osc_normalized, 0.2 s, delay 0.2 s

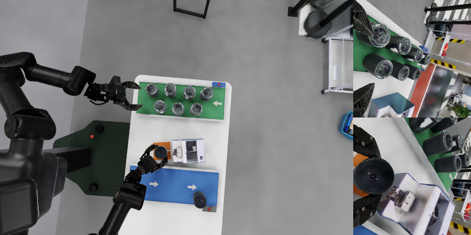R 466 156 84, 48 52 -71, 73 -68 0, 69. L 350 430 182, 83 8 -55, 27 -92 28, 94. Camera 542 259 1283, -2 8 -100, 99 11 -1

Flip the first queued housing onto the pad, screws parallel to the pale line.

[-0.003, -0.001, -0.036, 0.000, 0.000, 0.000, 0.26, -0.024, 0.064, -0.035, 0.110, 0.029, 0.001, -0.99]
